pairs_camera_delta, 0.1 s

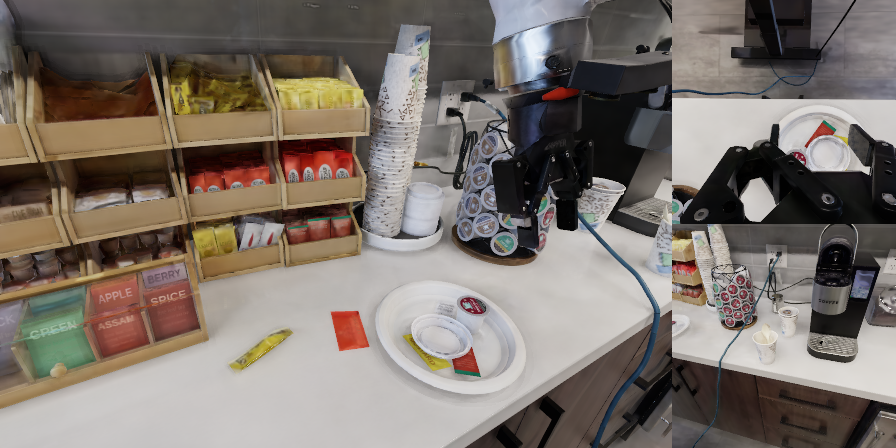R 250 11 411, 18 96 23, -88 26 -40, 70. Camera 419, 3 -88 -47

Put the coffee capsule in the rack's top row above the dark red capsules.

position x=-14 y=+7 z=+44 rotation rx=-2.1 ry=-1.4 rz=+0.1 grip=+1
